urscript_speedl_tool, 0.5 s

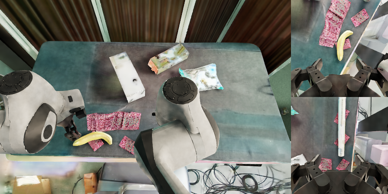R 73 628 158, 2 100 1, 1 1 -100, 85. L -273 632 172, 0 100 -1, 41 -1 -91, 85. Camera 856, 0 91 41, 100 0 0

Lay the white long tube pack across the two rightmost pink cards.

speedl(in_tool([-0.001, 0.000, 0.001, 0.00, 0.01, 0.00]), a=5) # right
rq_move(0) # right
speedl(in_tool([0.000, 0.000, 0.001, 0.00, 0.00, 0.00]), a=5) # left
rq_move(1) # left
